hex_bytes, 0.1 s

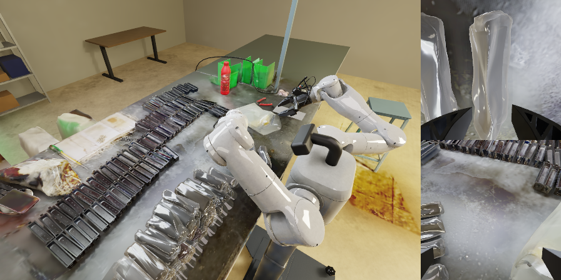R 378 588 936, -78 59 20, 24 -1 97, 89. L 103 745 787, 0 94 34, -100 0 -1, 44. Camera 819, 0 65 76, 100 0 0

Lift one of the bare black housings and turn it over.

8008008008008008000177FF7F57FF8078007FF819
